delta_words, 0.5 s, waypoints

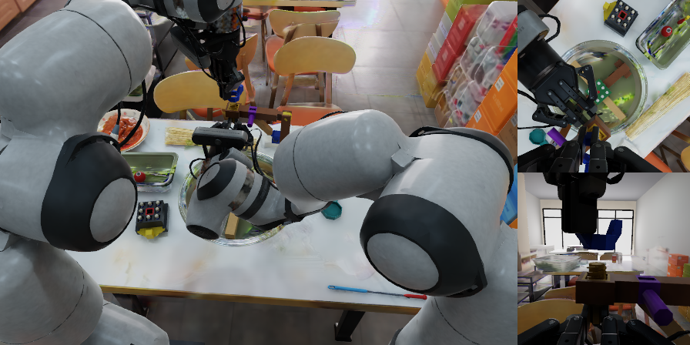R -67 614 685, 14 1 99, 99 0 -14, 15. L -81 519 671, -3 100 0, -60 -2 80, 9. Camera 952, 0 78 63, 100 0 0

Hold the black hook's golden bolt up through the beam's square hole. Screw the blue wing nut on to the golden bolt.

R right 0 close 14 L left 1 down 9 away 1 tipaway 0 close 9
